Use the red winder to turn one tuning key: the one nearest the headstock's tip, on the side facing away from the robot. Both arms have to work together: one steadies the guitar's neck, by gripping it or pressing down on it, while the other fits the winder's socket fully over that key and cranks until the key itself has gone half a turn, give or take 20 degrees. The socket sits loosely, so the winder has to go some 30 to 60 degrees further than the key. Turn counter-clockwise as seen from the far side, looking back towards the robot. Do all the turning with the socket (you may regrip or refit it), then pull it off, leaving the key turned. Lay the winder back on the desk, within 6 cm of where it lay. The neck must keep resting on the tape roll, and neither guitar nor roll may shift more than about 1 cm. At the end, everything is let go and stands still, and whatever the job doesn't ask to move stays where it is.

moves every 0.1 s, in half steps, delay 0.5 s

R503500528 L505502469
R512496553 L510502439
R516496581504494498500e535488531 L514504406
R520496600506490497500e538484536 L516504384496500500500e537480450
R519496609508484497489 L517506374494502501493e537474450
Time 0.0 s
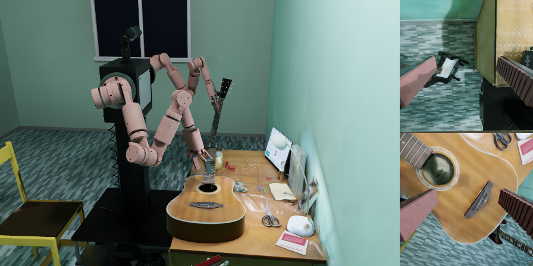C520 R505665585530595496553480418081e454636561 L528664804531595496487500401082e484639832

R520496619512478497489 L519508375496502500493
R520500617516474496481 L519510375494500501490
R520500617518470496488e511500531 L519508373492500501494
R518502617520466496480e506502523 L517512372492500501490
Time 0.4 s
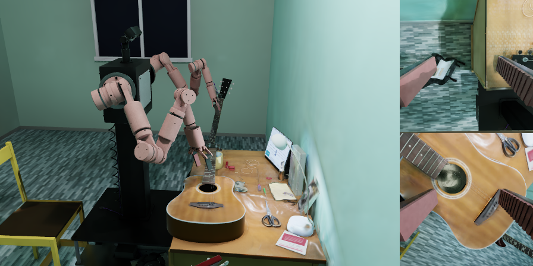C520 R506666598529596497555481419081e459636567 L531664789530595495487499401082e488638824

R518504613520464496486 L517514372490500501493
R515506607520464496479 L517516374490500501489
R515506601522462498486 L519518373490500501492
R514508597522462498479 L517522374490502501488
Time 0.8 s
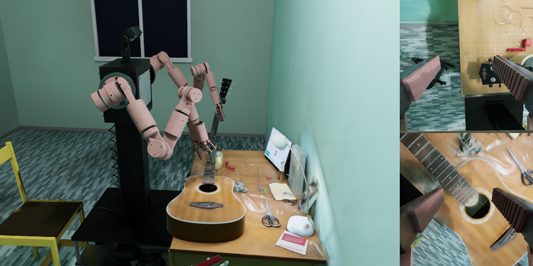C520 R510667623530595512568488428064e464636578 L535667762530595491487495401073e494634810

R514510595522464498486 L517526374490500501492
R514514599522464498479 L516528382490500501491
R515516601522464498486 L513530390492500501495
R514518599520468498488 L509526415
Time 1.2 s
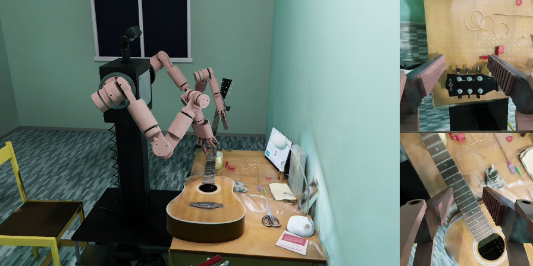C520 R513668647526590534586495449040e464638584 L539671735529594484487488402060e495630795

R516520595516474496495 L506520437
R514516573510486497493 L503510468
R510512553504494500500 L499500490
R507504527
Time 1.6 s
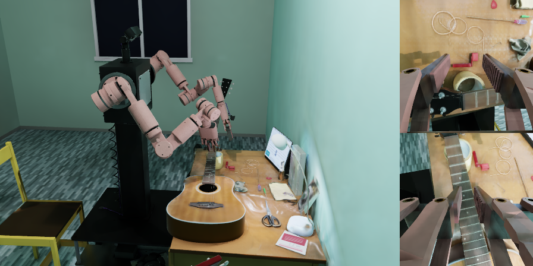C520 R515672669513583554597501475014e463640591 L544677709528593477487481403048e493625781

R505496508
R506494499
R506494499
R506496499
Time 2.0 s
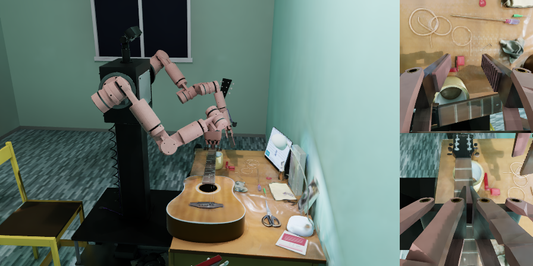C520 R517677686504577563600501491000e465640600 L545681698528593477487480403046e492621773

hold
hold
hold
L496520500
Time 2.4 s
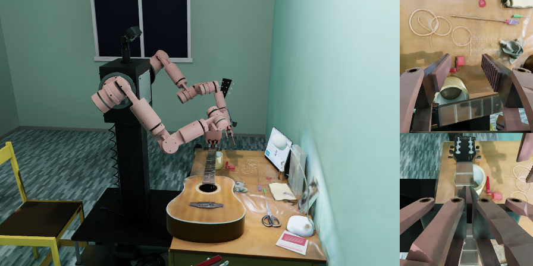C520 R517677689503577564600502492000e465639603 L545681698528593477487480403046e492621773

L494540501
L490564503501500506500
L488576501501500508500
L488582501501498508500
L490582503501498508500
L494564503501500506500
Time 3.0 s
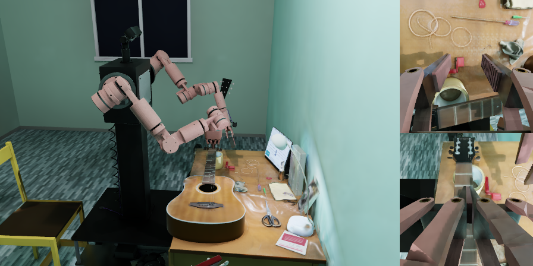C520 R517677689504577564600502492000e465639603 L545683698529593476487479403046e491622773

L498546500
L500524500
L498506500
hold
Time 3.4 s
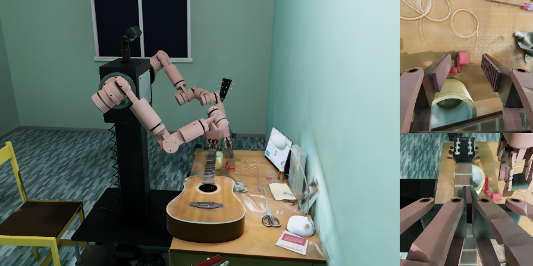C520 R517677689504577564600501492000e465639603 L543699698524594477488479403046e489625773

hold
hold
hold
L502512496500498500500
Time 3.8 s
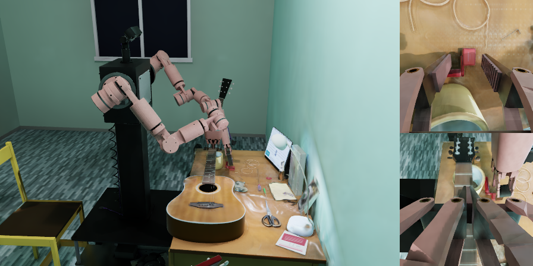C520 R517677689504577564600501492000e465639603 L543707699522595477489479403046e488625771

L501526490
L501524492
L501516494
L502508498500498500490
L502502498500498500490
L500500498500500500484e508488499
L500498500500500500490e510490503
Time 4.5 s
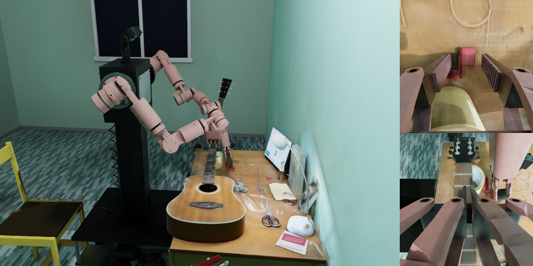C520 R517677689504577564600501492000e465639603 L542711697522595477490479403046e487625770

L502500504502500500488
L500500500500500500494
hold
hold
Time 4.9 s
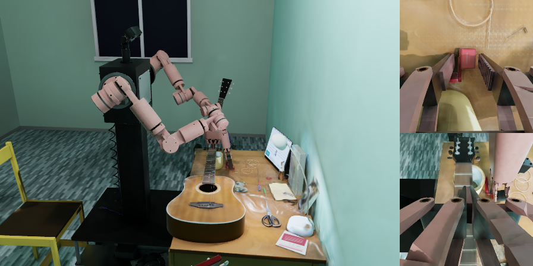C520 R517677689504577564600501492000e465639603 L543713696522595477490479403035e487623768

hold
hold
hold
hold
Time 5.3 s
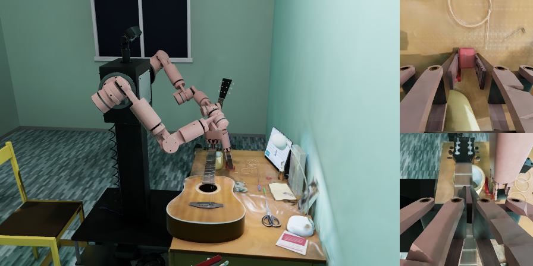C520 R517677689504577564600501492000e465639603 L543712696523595477490479403024e488622768

L506498499499516494500
L512496499499530486500
L508500503499536488500
L502502504497540494500
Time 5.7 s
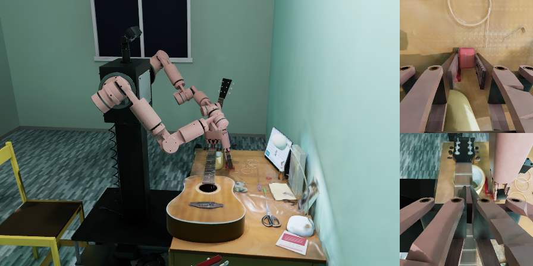C520 R517677689504577564600501492000e465639603 L543712696522595477490479403024e488623769

L504500504498540496500
L504502504497540494500
L504500504497538494500
L502500504498538496500
L504500502498540498500
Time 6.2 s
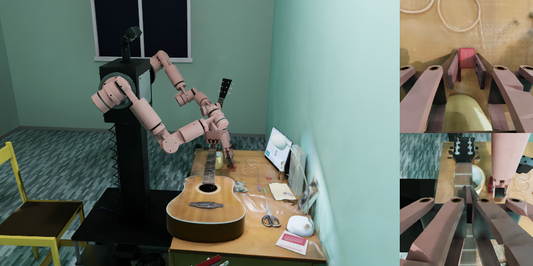C520 R517677689504577564600501492000e465639603 L544711696523593471466480408024e489626775

L504500500498540498500
L504498500498520498500
hold
hold
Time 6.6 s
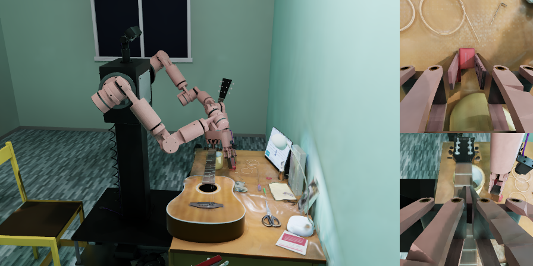C520 R517677689504577564600501492000e465639603 L544712696516591463438480424024e493625779

hold
hold
L498500500500500500512
L500502500500500500512
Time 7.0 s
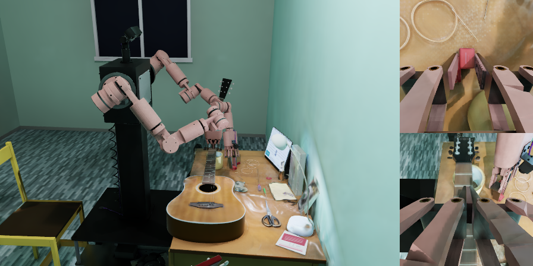C520 R517677689504577564600501492000e465639603 L545712697509591459424480439024e495620778

L499490510501480506508
L498478520499458512500
L500486522500444516500
L500494522500436518500
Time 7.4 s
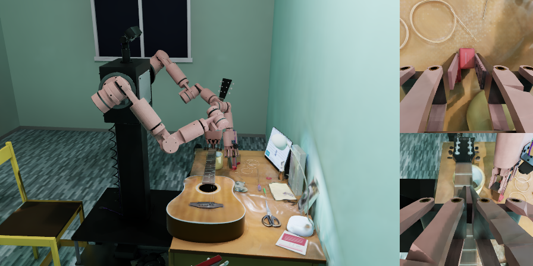C520 R517677689504577564600501492000e465639603 L545712696509591459424480439026e495621778

L500494518498434518500
L500498518498434518500
L500500516500434518500
L499500514500432520500
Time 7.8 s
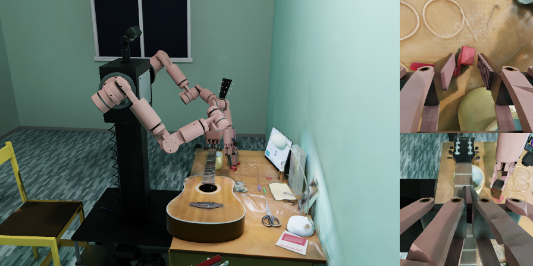C520 R517677689504577564600501492000e465639603 L545709699512591461441475423035e495624782

L499500514498432520500
L501502512498434518500
L503508510500440516500
L503512508500444516500
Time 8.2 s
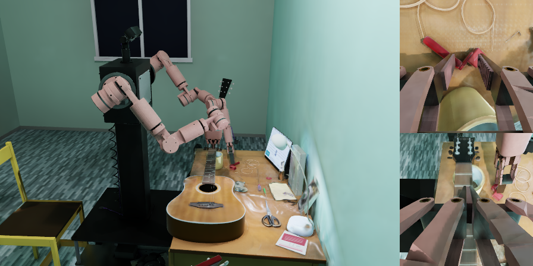C520 R517677689504577564600501492000e465639603 L545708704518593468491469405035e492628782

L500506502499470510500
hold
hold
hold
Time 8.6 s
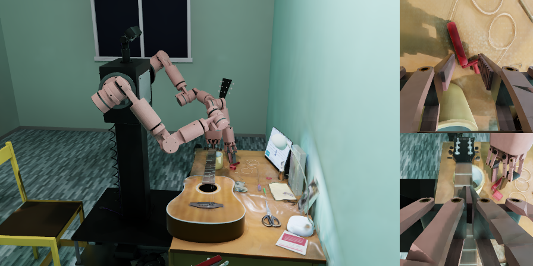C520 R517677689504577564600501492000e465639603 L546709707518596477544471415035e490627777

hold
L500502502500498500500
L502504502
L502504502500496500500
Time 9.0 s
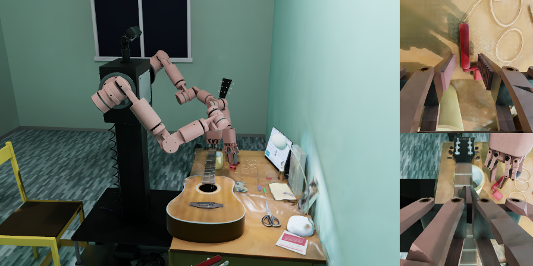C520 R517677689504577564600501492000e465639603 L546711708516597480561475425035e490624774

L502504504500494500500
hold
L500504500
L500504498
L500504500
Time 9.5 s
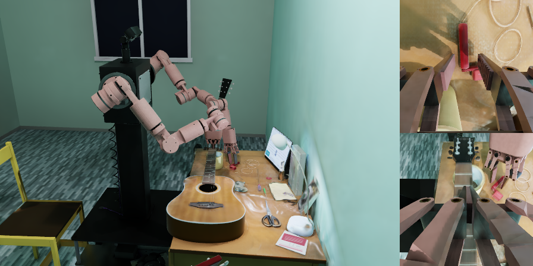C520 R517677689504577564600501492000e465639603 L546711708516597480562474426035e490624774

L500504500
L502504498
L502504498
L500504500
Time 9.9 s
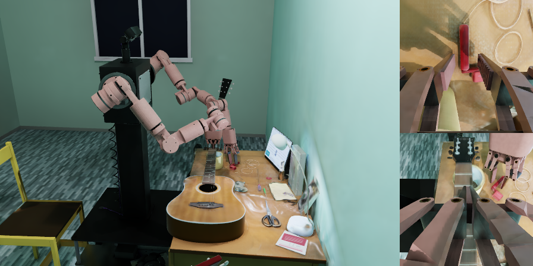C520 R517677689504577564600501492000e465639603 L546711708517597480563474427035e490624773

L500504500
hold
L502502500
L500500500
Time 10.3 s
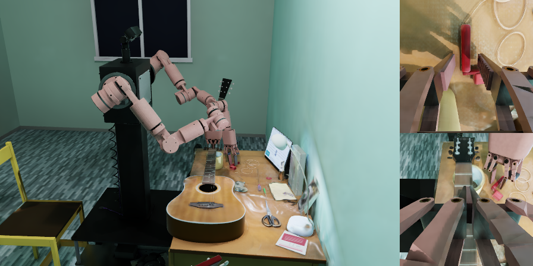C520 R517677689504577564600501492000e465639603 L547713708517597481563474427035e489624773

L500500500
hold
hold
hold
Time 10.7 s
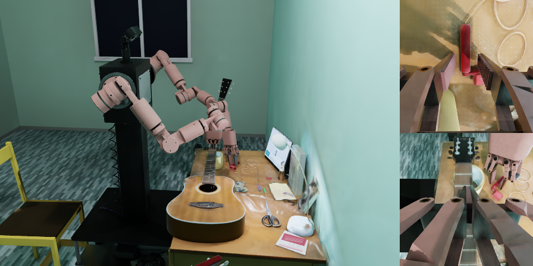C520 R517677689504577564600501492000e465639603 L547713708517597480563474427035e489624773

hold
R496510500 L498500502500500500489
R492518501 L498498502500498500489
R492520501 L498500500500498500469
R494522503 L500500502500500500475
R494522501 L500500502500500500487
R494522501 L500500500500500500487
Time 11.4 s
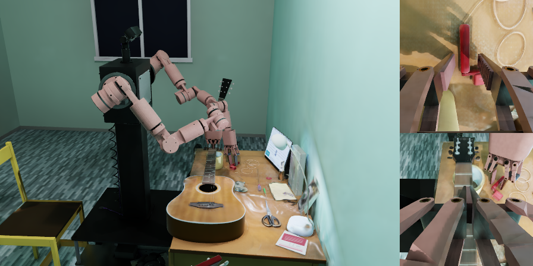C520 R518677689504577564600501492000e465639603 L547713708517597480563474427033e489624772

R494522501 L502484498500500500487
R496522500 L504468498
R498522500500498500500 L509466493
R498522500 L511470493
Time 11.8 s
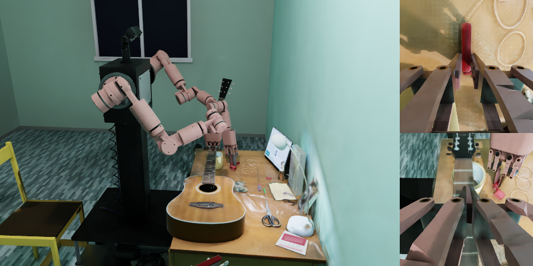C520 R517681689505577564600500492000e463641602 L546713708517597480564474427013e489624773

R498512500 L513474491
R498504500 L513478491
L512474501
L511470513
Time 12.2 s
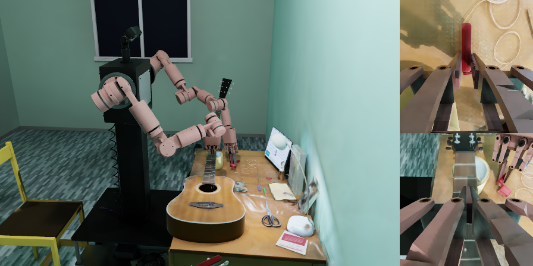C520 R516685689505577564600500492000e461643602 L547709708517597480564474427013e490623773

L512470537502504500490
L512472557502506500490
L511480583502508502490e524528574
L510482597504510504490e523526584
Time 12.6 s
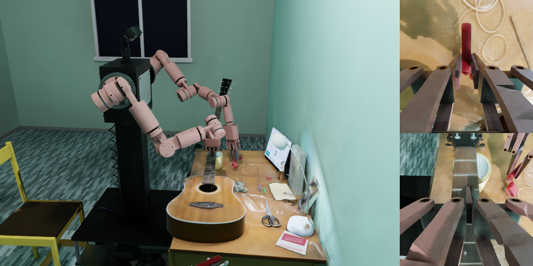C520 R516687689504577564600500493000e461643602 L549704707517597481564474427013e492619771

L509488608506510501490
L505492606504510502490
L499498607504514504490
L497498603507516505490
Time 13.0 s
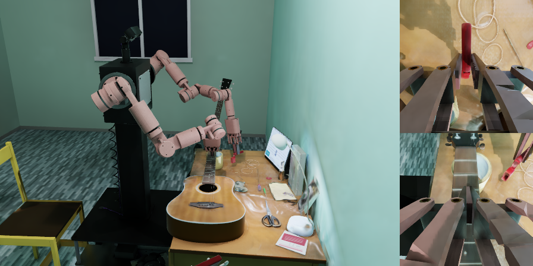C520 R516687689504577564600500493000e461643602 L551697715516597481561475425013e494621779

L486500582507516505490
L478502563506518503490
L472504525506512503490
L473502493504506502490
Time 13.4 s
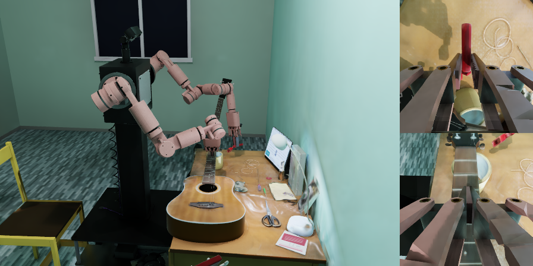C520 R516687689504577564600500493000e461643602 L552695737512598483554479419013e497626796

L485500488
L496502496
hold
hold
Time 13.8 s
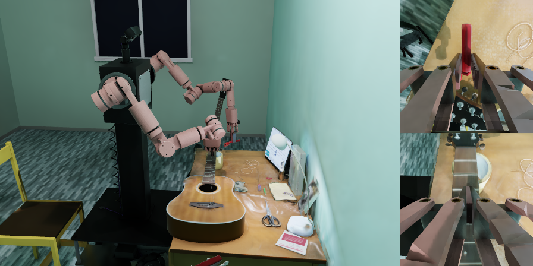C520 R516687689504577564600500493000e461643602 L549695753507599487544485412013e498628806

hold
hold
hold
hold
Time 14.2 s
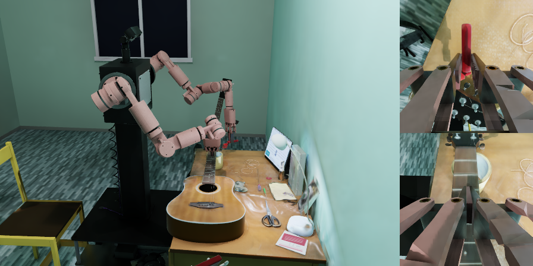C520 R516687689504577564600500493000e461643602 L546695751506599488542486411013e497629806

hold
hold
hold
hold
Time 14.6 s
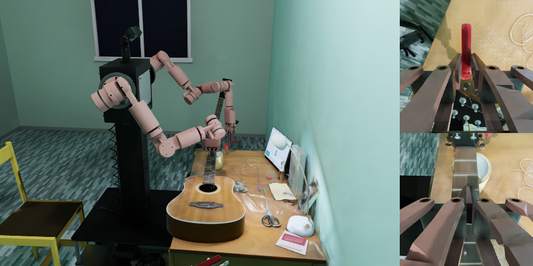C520 R516687689504577564600500493000e461643602 L546695751506599488542486411013e497629806

hold
hold
hold
hold
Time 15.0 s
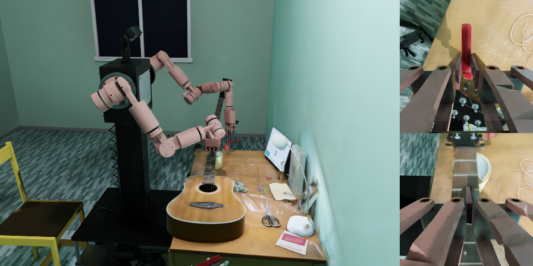C520 R516687689504577564600500493000e461643602 L546695751506599488542486411013e497629806

R500502500
hold
hold
hold
hold
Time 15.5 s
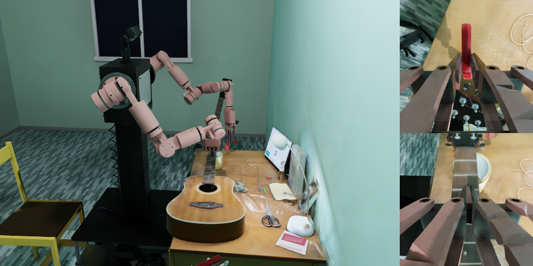C520 R516687689504577564600500493000e461643602 L546695751506599488542486411013e497629806

hold
R500502498
hold
hold
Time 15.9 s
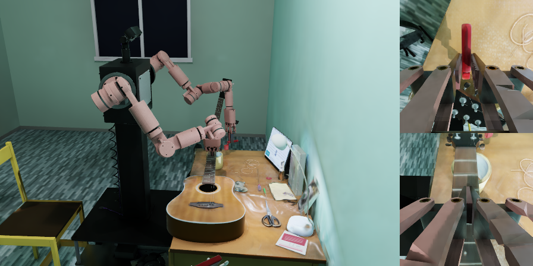C520 R516687689504577564600500493000e461643602 L546695751506599488542486411013e497629806

hold
hold
L498500498
L496500498
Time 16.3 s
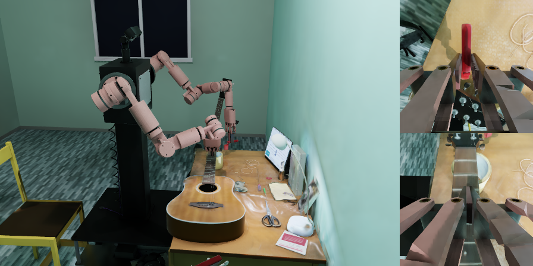C520 R516687689504577564600500493000e461643602 L546695751506599488543486411013e497629806

L496500496
L498500496
R498502500 L498498496
L496498496
L496500496
L496500496
L498500496
L498500496
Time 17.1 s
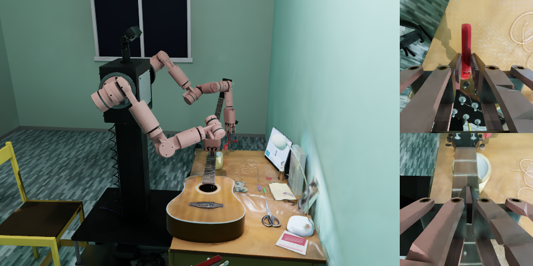C520 R516687689504576564600500493000e461643602 L546695751506599488543486411013e497629806

L496500496
R500502498 L496500496
L496500496
L496500496
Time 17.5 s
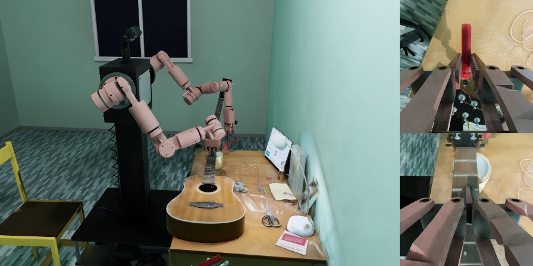C520 R516688689505576564600500493000e461643602 L545695750506599488542486411013e497630805

L496500496
L498500496
L498500496
L498500496
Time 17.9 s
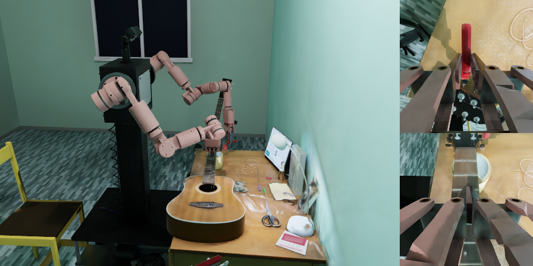C520 R516688689505576564600500493000e461643602 L544695749506599488543486411013e497630805

L498500496
R500502500 L496500496
L496500498
L498500498
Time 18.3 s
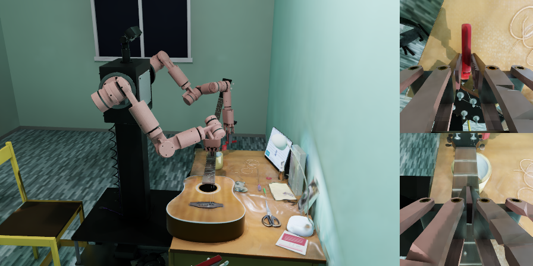C520 R516688689505576564600500493000e461643602 L543695749506599488542486411013e496630805

L498500496
R498502498 L496500496
L496500498
L496500498
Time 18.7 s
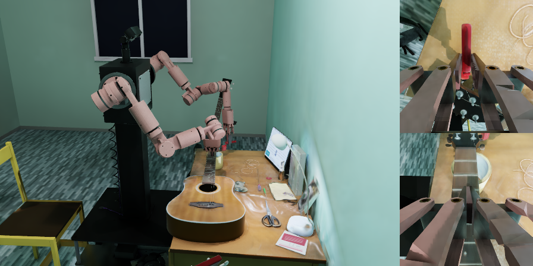C520 R516688689505576564600500493000e461643602 L543695748506599488543486411013e496630804

L498500496
L498500496
L496500498
L500500500
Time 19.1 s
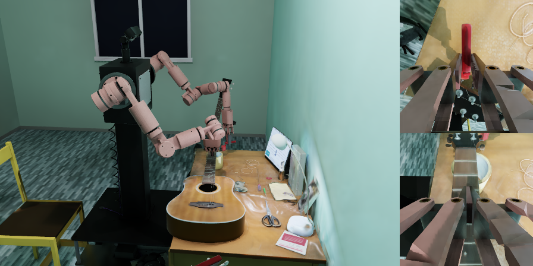C520 R516688689505576565600500493000e461643602 L542695748506599488543486411013e496631804

L500500500
R500502500
hold
L507502491
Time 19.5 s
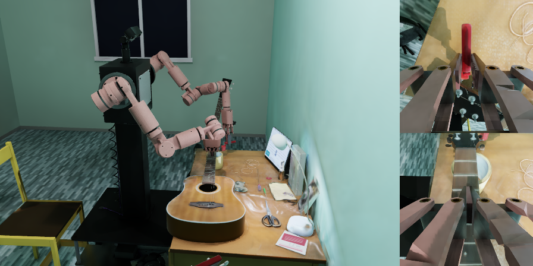C520 R516688689505576565600500493000e460644602 L542695747507599488542486411013e496631804

L514506482
L514508476
L510512477
L508516479500504500490
R500502498 L506520479500510500490
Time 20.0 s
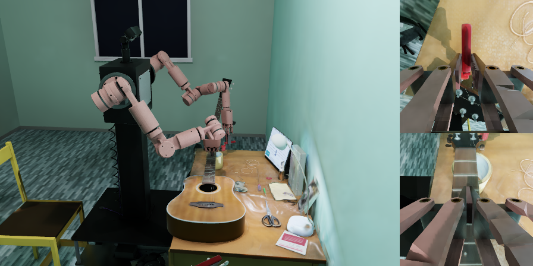C520 R516688689505576565600500493000e460644602 L542695747506599488543486411013e496631803

L500518478500522500490
L496514478500534500490
L494512481500536500490
L492512481500536500490
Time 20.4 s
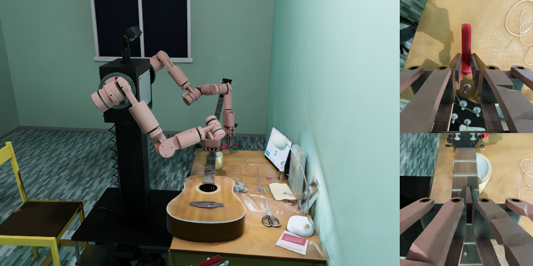C520 R516688689504576565600500493000e460644602 L544697743506599488542486410013e497629799

L488508483500536500490
L488504483500536500490
L489502491500526500490
L489498495500516500490
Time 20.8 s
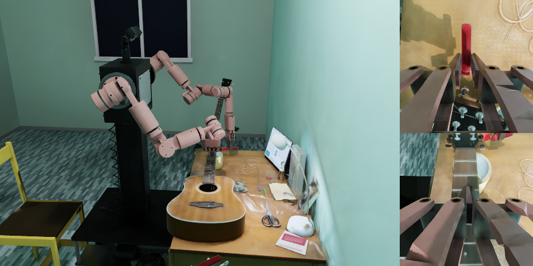C520 R516688689505576565600500493000e460644602 L544701738504599487524486404013e498627796

L492500501500508500490
L492500505
L490500505
R500502498 L492502505
